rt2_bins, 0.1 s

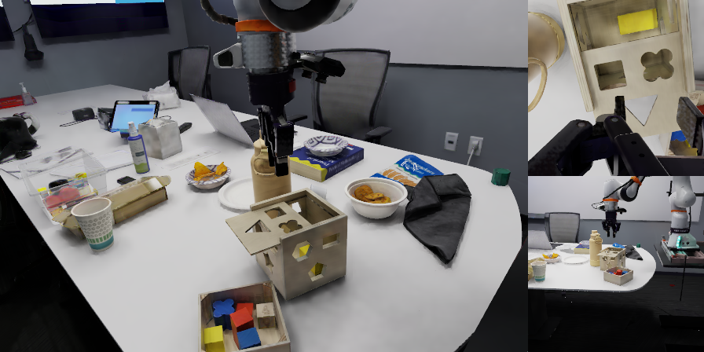R 472 173 246, -2 -2 -100, -87 50 1, 45. Camera 78 555 481, 68 -60 -42, -69 -72 -8

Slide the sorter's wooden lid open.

0 130 134 125 128 127 135 126
